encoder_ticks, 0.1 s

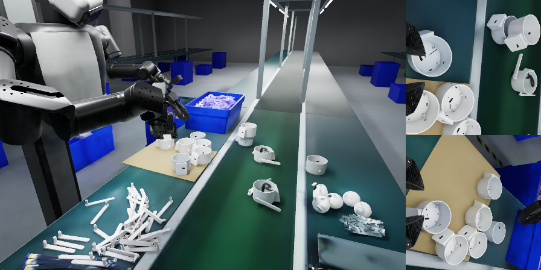R joints -66 -37 81 -111 -36 29 45, 331 100 218, -22 72 -66, 94 33 4, 33. L joints 57 29 53 -133 49 49 -14, 265 494 162, 67 -2 -74, -1 -100 3, 34. Camera 730 -727 607, -27 88 -39, 96 29 -1
1301,1624,2972,786,1634,2381,2557,33,2698,2380,2655,531,2606,2609,1887,34

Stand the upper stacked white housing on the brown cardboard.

1301,1624,2972,786,1634,2381,2557,34,2589,2385,2599,605,2619,2598,1969,34
